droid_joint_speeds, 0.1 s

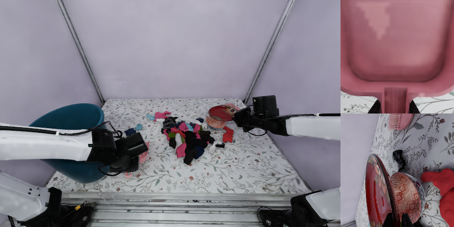R joints 11 83 43 3 0 74, 398 -314 137, 79 16 -60, -51 -39 -77, 7. L joints -61 86 49 -45 -17 -66, 173 188 65, 33 1 -94, 10 -99 2, 25. Camera -92 8 579, 77 2 -64, 2 -100 -1

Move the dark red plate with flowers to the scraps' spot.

[0.07, -0.42, -0.32, -0.26, 0.59, 0.36, 1.00, 0.01, -0.02, -0.01, 0.01, 0.01, -0.01, 1.00]
